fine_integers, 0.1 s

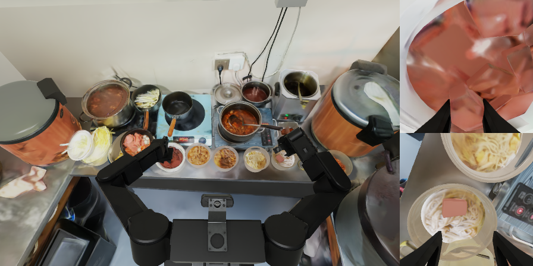R 493 -380 151, 6 13 -99, 88 47 12, 55. L 449 248 75, -13 -10 -99, -1 -99 10, 31. Camera -86 38 1331, 50 2 -87, 2 -100 -1
49296,-38038,15134,-15941,-26774,-2276,5497,44876,24787,7460,30319,-221,-1929,3102

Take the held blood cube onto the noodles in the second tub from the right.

48171,-36885,15014,-15635,-26075,-4705,6834,45951,25806,12228,30367,-112,-1644,2876
